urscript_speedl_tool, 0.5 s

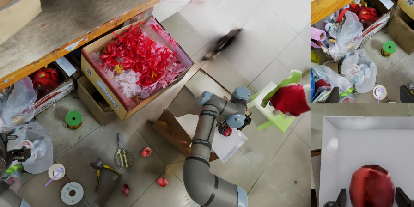R 711 1161 414, 22 94 -26, -75 0 -66, 73. L -279 923 188, -5 88 48, 99 0 11, 87. Camera 1525, 23 89 40, 97 -25 0

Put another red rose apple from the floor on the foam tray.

speedl(in_tool([0.038, 0.030, -0.096, 0.00, 0.00, 0.00]), a=5) # right
rq_move(42) # right
speedl(in_tool([0.000, 0.000, 0.000, 0.00, 0.00, 0.00]), a=5) # left
rq_move(1) # left
